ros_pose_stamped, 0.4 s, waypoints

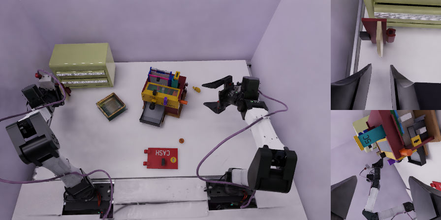R 353 -212 224, 66 58 -48, -48 -17 -86, 87. L 445 496 100, 87 4 -50, 5 -100 1, 31. Camera -156 -6 958, 51 -3 -86, -4 -100 1
right_pose: {position: {x: 0.3533, y: -0.2124, z: 0.2241}, orientation: {x: -0.746, y: 0.429, z: -0.165, w: 0.481}}
right_gripper: {position: 0.0868}
left_pose: {position: {x: 0.4454, y: 0.4957, z: 0.0997}, orientation: {x: -0.865, y: -0.025, z: -0.502, w: 0.011}}
left_gripper: {position: 0.0311}

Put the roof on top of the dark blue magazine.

right_pose: {position: {x: 0.3533, y: -0.2124, z: 0.2241}, orientation: {x: -0.746, y: 0.429, z: -0.165, w: 0.482}}
left_pose: {position: {x: 0.4635, y: 0.4990, z: 0.0797}, orientation: {x: -0.865, y: -0.022, z: -0.501, w: 0.010}}
left_gripper: {position: 0.0305}
